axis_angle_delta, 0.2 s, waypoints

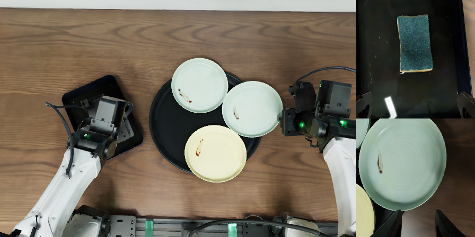R 301 -256 148, 43 16 -89, 13 -98 -12, 31. L 270 235 113, 44 20 -88, 40 -91 -1, 77. Camera 31 22 915, 32 2 -95, 3 -100 -1

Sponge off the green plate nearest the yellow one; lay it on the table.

right position: 3.8 -2.4 0.5; rotation: -0.01 0.98 -0.18 13.7; gripper: 2.9
left position: 1.5 0.1 1.0; rotation: -0.22 0.14 0.97 4.9; gripper: 7.6
